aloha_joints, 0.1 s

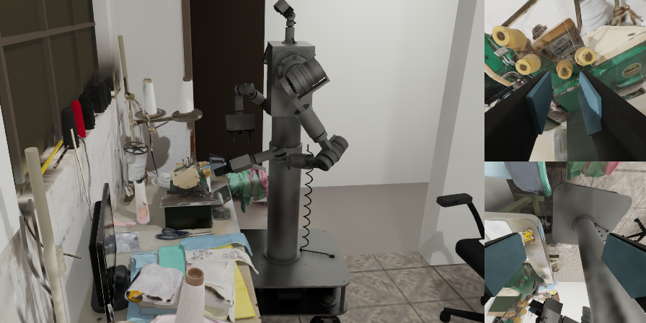R joints 106 -72 45 121 41 -103 -37, 221 -254 156, -5 34 -94, -99 -14 0, 81. L joints -55 -94 145 -94 107 59 -66, 326 209 168, 95 7 -32, -8 -89 -46, 27. Torso joints 135. Base. Camera 246 1915 841, -1 -94 -34, -100 1 0
[-0.959, -1.633, 2.538, -1.643, 1.868, 1.027, -1.144, 0.33, 1.857, -1.264, 0.793, 2.114, 0.717, -1.790, -0.653, 0.99, 0.135, 0.000, 0.000, 0.000]

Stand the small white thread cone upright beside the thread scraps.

[-0.918, -1.626, 2.564, -1.666, 1.894, 1.043, -1.141, 0.33, 1.857, -1.264, 0.793, 2.114, 0.717, -1.790, -0.653, 1.00, 0.135, 0.000, 0.000, 0.000]
